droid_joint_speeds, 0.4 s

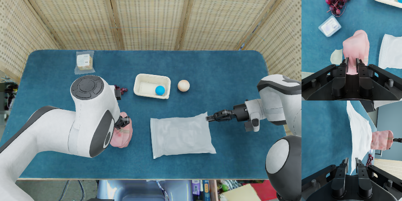R joints -17 37 -10 -111 52 94 69, 484 -297 75, -12 87 -47, -5 47 88, 17. L joints 19 -17 -38 -148 -14 132 -61, 395 120 198, -3 0 -100, 15 -99 -1, 17. Camera 247 -19 860, 37 1 -93, 5 -100 1

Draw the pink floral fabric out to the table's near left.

[-0.07, 0.16, 0.03, 0.12, 0.03, -0.09, -0.05, 1.00, 0.02, -0.32, 0.41, 0.01, 0.08, -0.37, 0.48, 1.00]
